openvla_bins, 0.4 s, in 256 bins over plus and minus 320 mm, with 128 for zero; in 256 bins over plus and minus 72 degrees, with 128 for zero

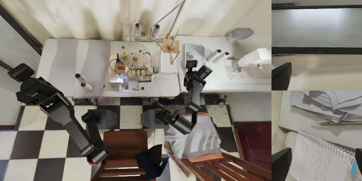R 372 -149 774, 17 -57 80, 14 82 56, 63. L -478 -69 471, -84 -51 20, 6 -45 -89, 71. Camera 812, 5 -26 -96

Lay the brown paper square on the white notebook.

119 116 121 156 122 131 188 128 128 128 128 128 128 210
